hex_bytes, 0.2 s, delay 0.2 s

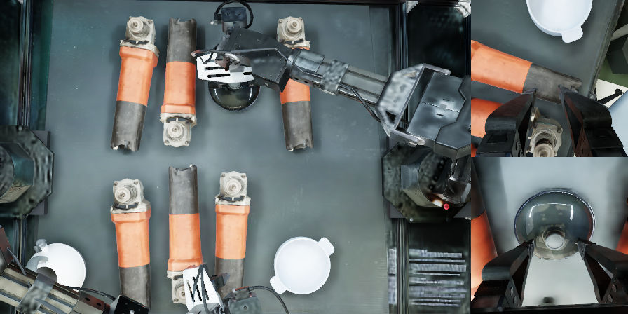R 24 809 202, 0 100 0, 100 0 7, 55. L 10 734 -219, 47 87 15, 30 0 -95, 25. Camera 852, 3 100 5, 100 -3 0

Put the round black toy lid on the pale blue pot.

8017FE7E6800800800CA78337FF79A7B68018869B3
